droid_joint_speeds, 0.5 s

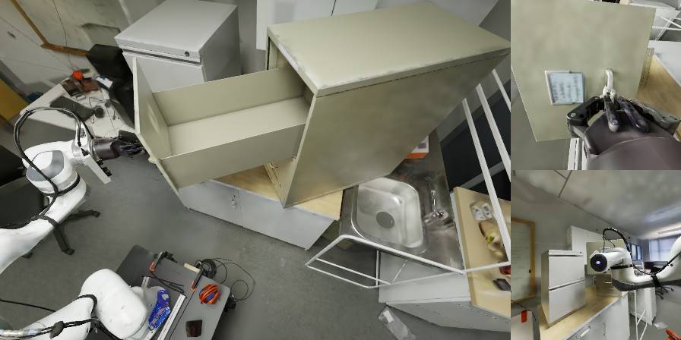R joints -13 -38 41 -129 -64 114 7, 479 73 654, 65 -75 -11, -6 9 -99, 11. Camera 158 -443 1224, 51 21 -83, 38 -92 0

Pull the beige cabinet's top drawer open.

[0.02, -0.02, 0.04, 0.01, 0.04, -0.05, -0.01, 0.95]
